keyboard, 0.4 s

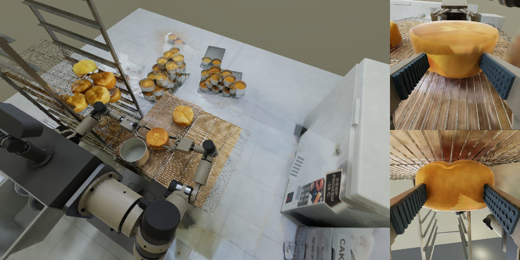R -170 973 495, -89 28 36, -39 -5 -92, 68. L -283 973 543, 88 28 -39, -39 -6 -92, 63. Camera 1036, 1 86 51, 100 -1 0

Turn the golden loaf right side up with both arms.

R> a1 r20 s2 k12 e2 j11 x3 L> d1 r20 w1 k16 e1 j1 x3
